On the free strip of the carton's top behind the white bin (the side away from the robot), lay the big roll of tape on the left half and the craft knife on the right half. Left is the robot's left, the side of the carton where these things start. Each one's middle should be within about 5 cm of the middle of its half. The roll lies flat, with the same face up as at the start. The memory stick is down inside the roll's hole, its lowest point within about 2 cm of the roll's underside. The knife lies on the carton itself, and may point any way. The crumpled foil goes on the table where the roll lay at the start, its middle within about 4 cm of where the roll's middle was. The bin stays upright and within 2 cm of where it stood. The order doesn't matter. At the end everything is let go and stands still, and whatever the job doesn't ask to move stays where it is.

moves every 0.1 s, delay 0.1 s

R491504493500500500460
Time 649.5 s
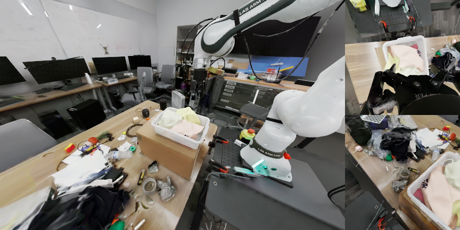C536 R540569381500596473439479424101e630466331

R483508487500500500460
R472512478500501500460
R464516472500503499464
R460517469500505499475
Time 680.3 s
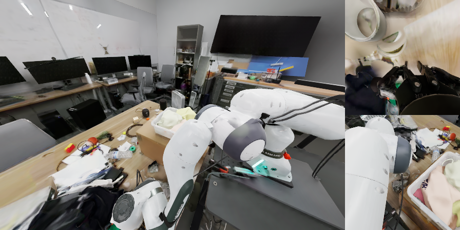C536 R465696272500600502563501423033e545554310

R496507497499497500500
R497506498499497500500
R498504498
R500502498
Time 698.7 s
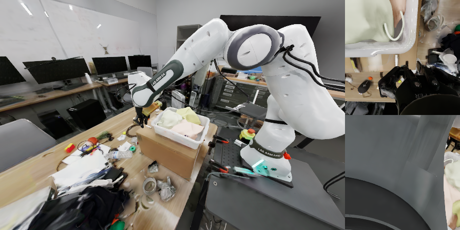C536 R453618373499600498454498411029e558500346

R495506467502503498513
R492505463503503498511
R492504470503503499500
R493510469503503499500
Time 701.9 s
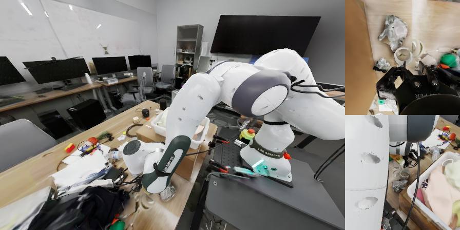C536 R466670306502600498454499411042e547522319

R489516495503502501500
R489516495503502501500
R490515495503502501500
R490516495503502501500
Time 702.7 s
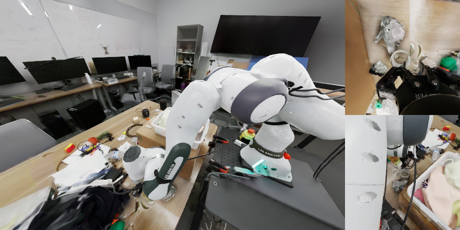C536 R466673303502600498453499411042e546525317

R490508502503502501500
R490508502503502501500
R491508502503501501500
R493506502
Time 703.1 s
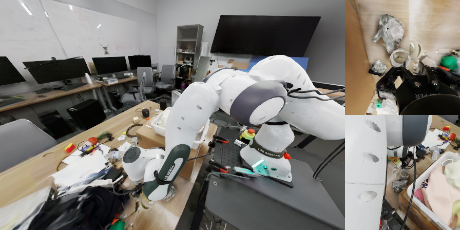C536 R465675303501600500452500412042e546526316

R495503501
R498500501
R500498501
R502497501
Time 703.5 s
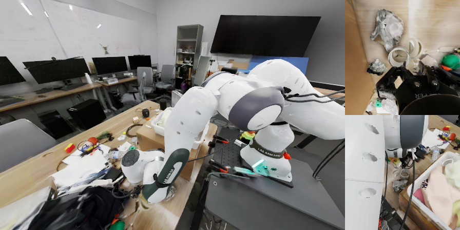C536 R463676303500600501452501412042e545529315

R503498501
R503498500
R503498500
R502498500
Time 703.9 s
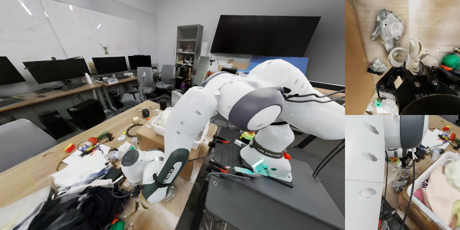C536 R463676303500600501452501412042e545529315

R502498500
R502498500
R501498500
R502505500
R503513501
R503522501
R502530501
R500527500
R496527500
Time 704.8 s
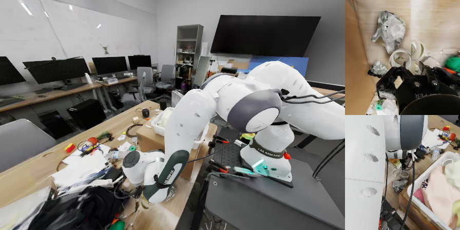C536 R466681304503600502452503412042e545531315

R492525499
R491524499499500503500
R490520499498501503500
R491519499498501503500
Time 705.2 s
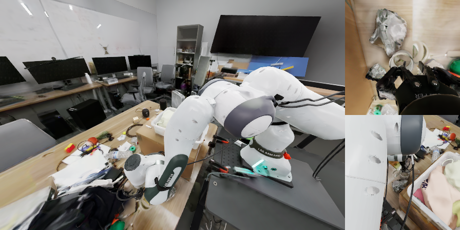C536 R467685304503600502452503412042e544535315

R491518499498501503500
R491517499498501503500
R491518499498501503500
R492518499498501503500
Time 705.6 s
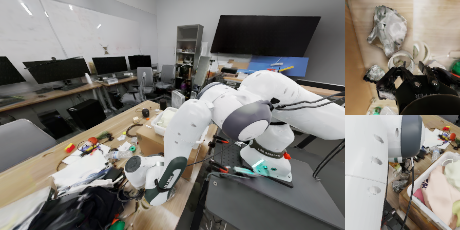C536 R466688304503600502452503412042e544538315

R492517499498501503500
R492514499498501503500
R492511499498501503500
R492509499498501503500
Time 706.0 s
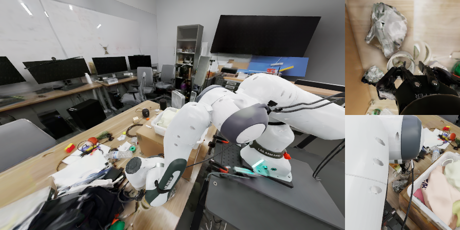C536 R466690304503600502453503412042e543540315

R492508499498501503500
R494507499
R496506498
R498504498
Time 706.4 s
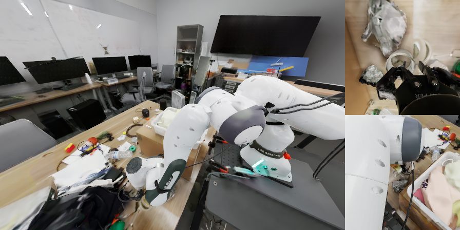C536 R464692304501600501452501412042e543542315

R499501497
R500499498
R501498499
R501498499
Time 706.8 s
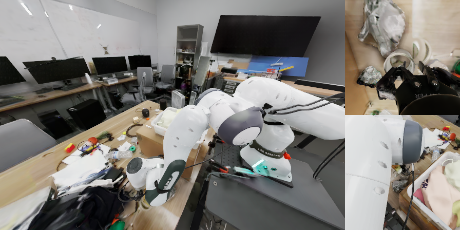C536 R464693304500600500452500412042e543543316

R502498500
R502498500
R502498500
R502498500
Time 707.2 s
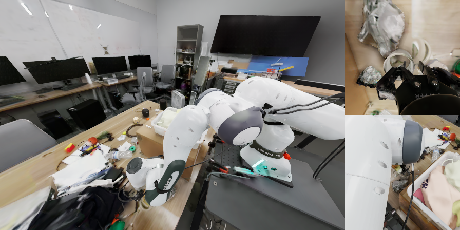C536 R464693303500600500451500413042e543543316

R502498500
R502498501
R502498501500499500460
R502498501500499500460
R502498500500499500461
R502498500500499500471
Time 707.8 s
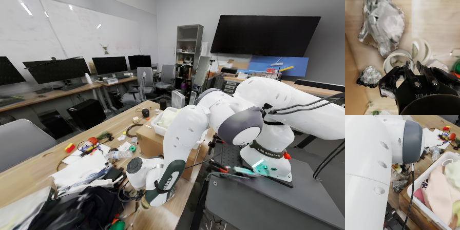C536 R464693303500600500451500413018e543543316

R502498500500499500482
R502498501500500500492
R501498500500500500492
R501498500501500500492
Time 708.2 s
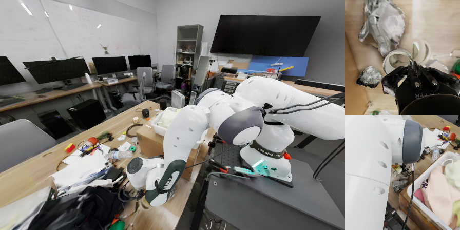C536 R464693304500600500452500412008e543543316

hold
hold
hold
hold
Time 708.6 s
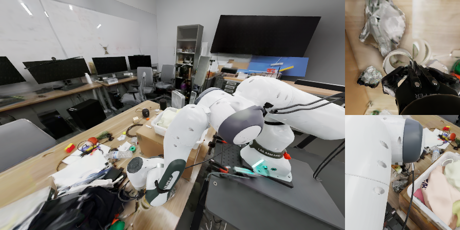C536 R464692303500600500452500412008e543542316

hold
hold
R499501502
R499501502
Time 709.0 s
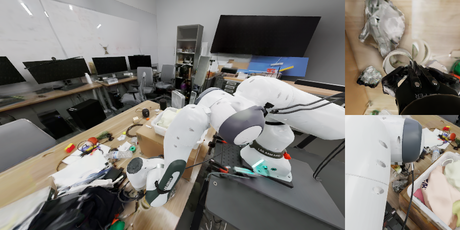C536 R464692303500600500452500412008e543542315

R499501502
hold
hold
hold
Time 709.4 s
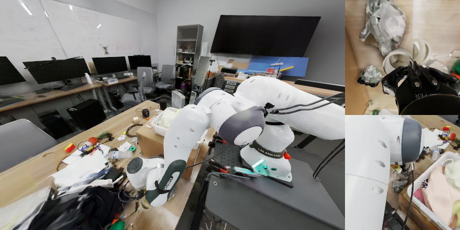C536 R464692304500600501452501412008e543541315

hold
R500493499
R500485499
R500466500
R501449500
R501433504
R502423507
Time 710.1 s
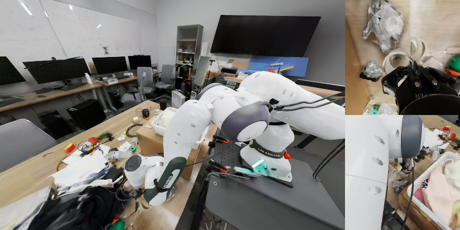C536 R461682303498600501452500412008e544534315

R500421514500501497492
R496422521500500497492
R489430529499500497492
R483437536499499497492
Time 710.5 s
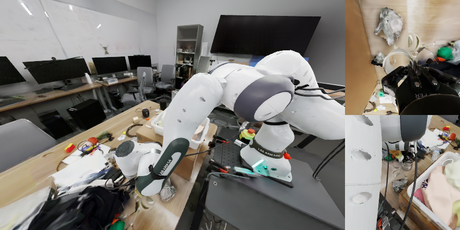C536 R457659307498600502450501413008e548520318

R477445541499498497492
R472449543498498498492
R466452543498497498492
R464453542498497499492
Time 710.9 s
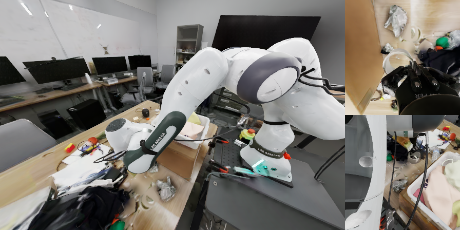C536 R450643320500600502450501414008e550513323

R465454545498497499492
R468455547498497499492
R476457553498497499492
R482459557498497499492
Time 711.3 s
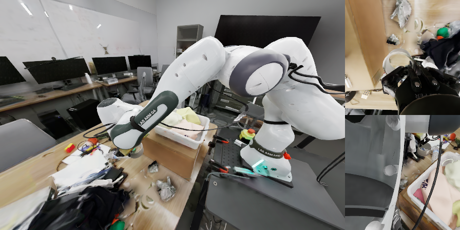C536 R441628335500600502450502413008e550512330

R492467555498498499492
R498474548498498499492
R503480539498497499492
R504485529498497499492
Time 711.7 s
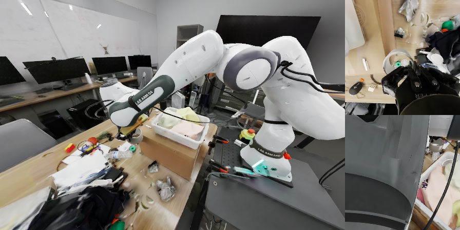C536 R439620351500600502450502414008e550511335

R505488523498497499492
R506491519498497499492
R507492516498497499492
R507493514498497499492
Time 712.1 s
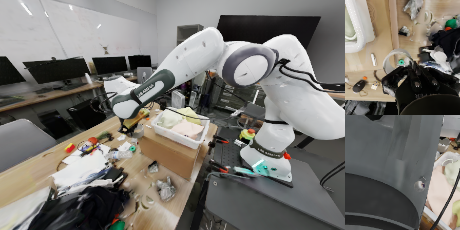C536 R440617357500600502450502413008e551509338

R508494512498498499492
R508494511498498499492
R508494510498498499492
R508494510497497499492
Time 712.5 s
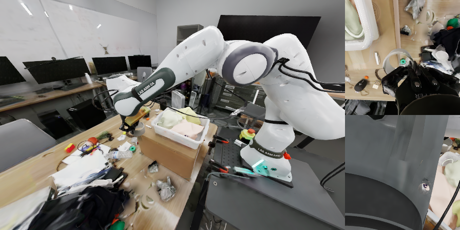C536 R441616360500600503450502414008e552509339

R508495510497497499492
R507495508498497499492
R506496505498498499492
R506497502498498499492
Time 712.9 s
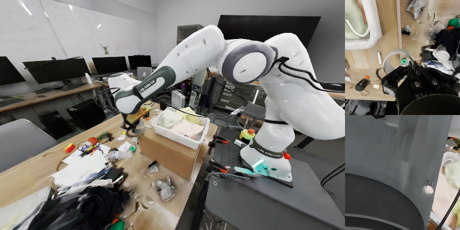C536 R441616362500600502450502413008e552508340

R505497501498498499492
R505497501498498499492
R504497501498498499492
R504497501498498499492
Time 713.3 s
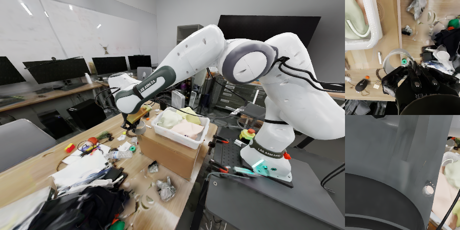C536 R442616362500600502451502413008e552508340

R503498501
hold
hold
hold
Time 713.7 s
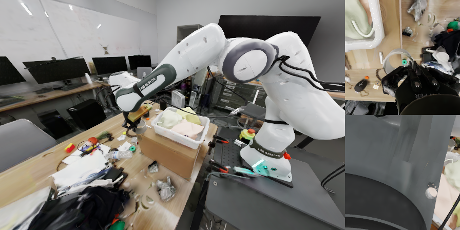C536 R443615363501600501452501412008e553507341

hold
hold
hold
hold
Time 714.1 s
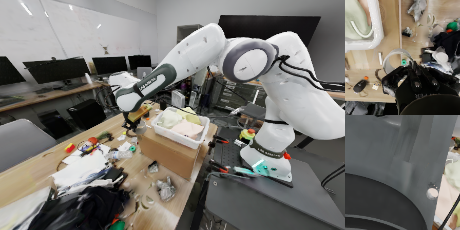C536 R443615363501600500452501412008e553507341

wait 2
R503500509
R507501517
R514502529
R519502538
R515501530
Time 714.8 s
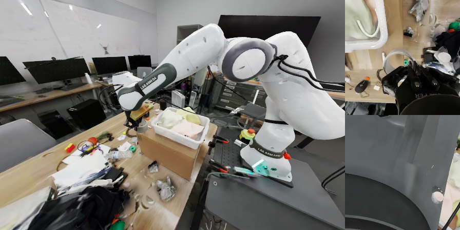C536 R446616369502600500451501413008e554506343

R515501530
R513502527
R510502521
R507507517
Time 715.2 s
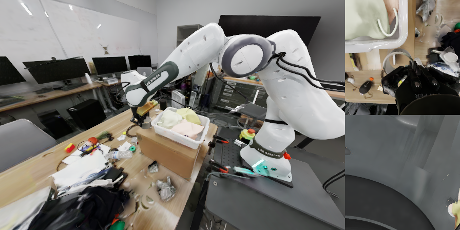C536 R451616378503600500451501413008e555505347

R505512513
R502510508
R499513505
R497513504
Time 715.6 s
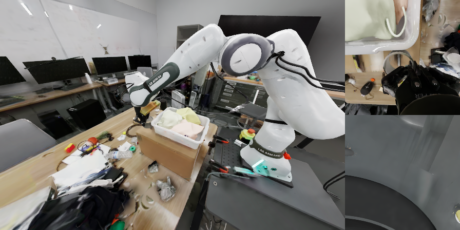C536 R453619381503600499451501413008e556504348

R495514503
R494513504
R493513504
R492514504501499503492
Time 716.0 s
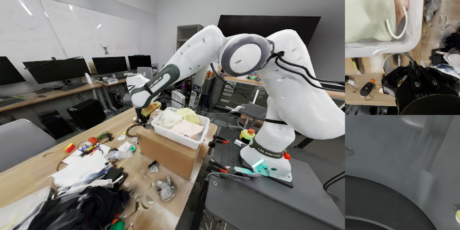C536 R454621380503600499451501413008e556505348

R492516504501499503492
R492517504
R492516504
R492512505
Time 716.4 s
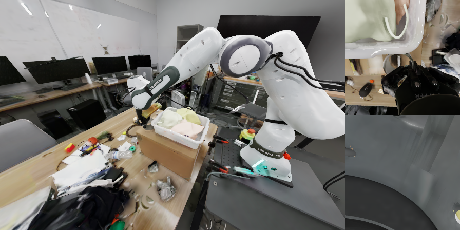C536 R454624380502600499452500412008e555505348

R492509505
R491507505
R491506504
R491506504
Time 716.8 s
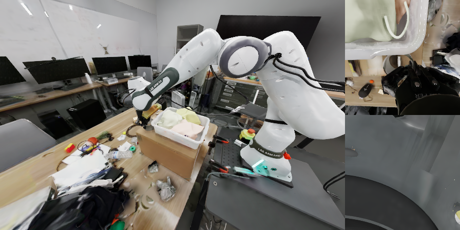C536 R454624381502600499452500412008e555506348

R493506503
R494505503
R496503503
R496501502
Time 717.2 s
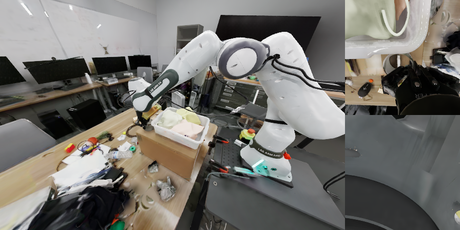C536 R453626381500600500452500412008e555507348

R497499501
hold
hold
hold
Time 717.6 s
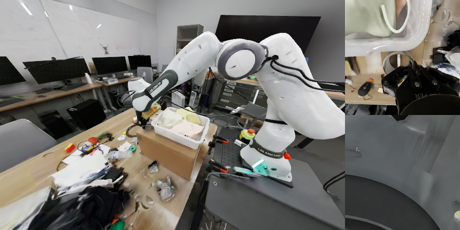C536 R452626382500600500452500412008e554508348

hold
hold
R501500499500500499522
R501500499500500499522
R501500499500501499521
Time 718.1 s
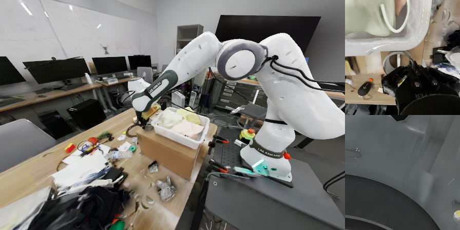C536 R452626382500600500452500412018e554508348

R502500499500501499512
R502501500
R502501500
hold
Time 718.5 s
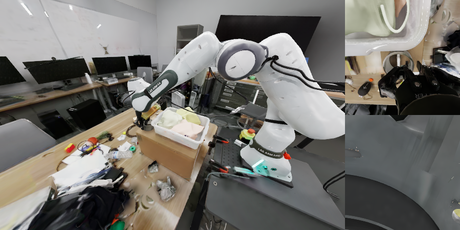C536 R452626381500600500452500412030e554508348

hold
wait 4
R500488500
R500476500
R498458492
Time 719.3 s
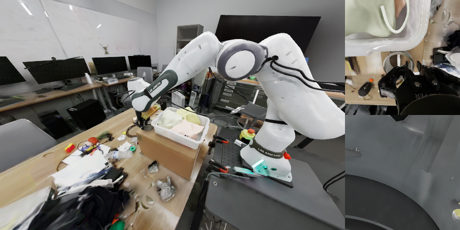C536 R451625382501600500452500412030e554507348

R497443484
R495455470500500500526
R493474461501500500526
R493495456501500500524
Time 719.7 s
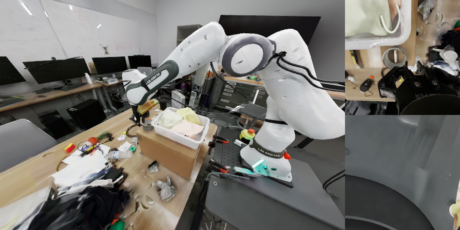C536 R448612375500600500452500412042e556504345

R496505466501500499514
R497512468
R497516469501502499500
R496519466501503500500
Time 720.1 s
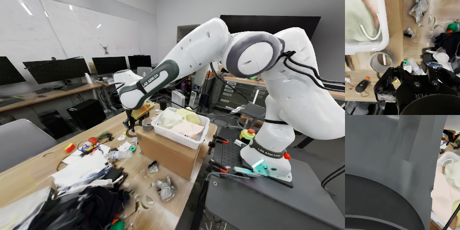C536 R446614363501600500451500413056e555504340

R495516472
R497519471501504501540
R500522470501506502540
R503525467501508502540
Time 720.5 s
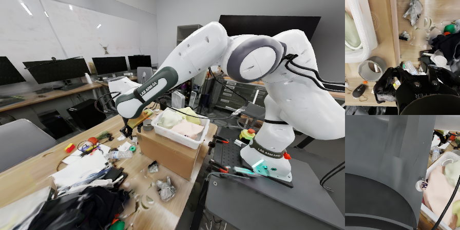C536 R446619354502600500448501414063e553506337

R504521473501506502533
R510523474501507502522
R516525475501508502512
R521528474501509502500
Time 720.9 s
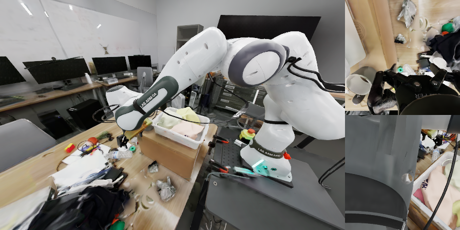C536 R447626344502600500442501418100e552508333

R520523480500507502500
R524523481500508502500
R527524483500509502500
R532526482501510502500
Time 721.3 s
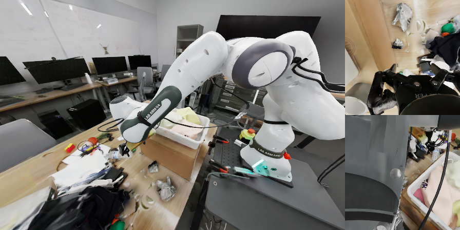C536 R452636337502600500435501424101e552508330

R528520485501508502500
R531519483500508502500
R532520482500508502500
R536522482500509502500
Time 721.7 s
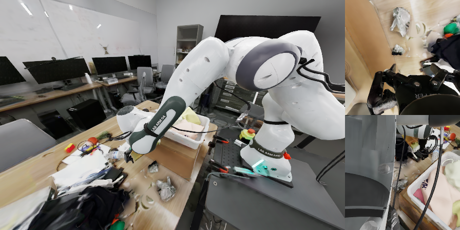C536 R458643332502600500429502429101e552508327

R531516485500507502500
R532517484500508502500
R533518483500508502500
R536522481500509502500
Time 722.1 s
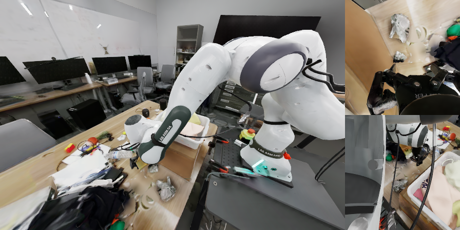C536 R467652327502600500423502437101e552508324

R530517485501507502500
R531519484501508502500
R531522483501508502500
R534526481500509502500
